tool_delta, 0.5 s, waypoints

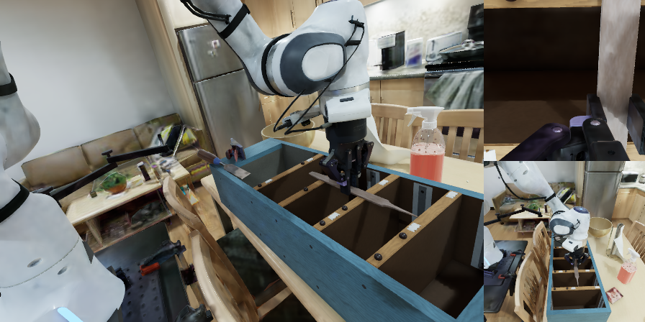R 166 301 447, 0 100 0, 88 0 48, 21. Camera 483, -9 39 92, 97 24 0

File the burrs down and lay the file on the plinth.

R543502514500501498479
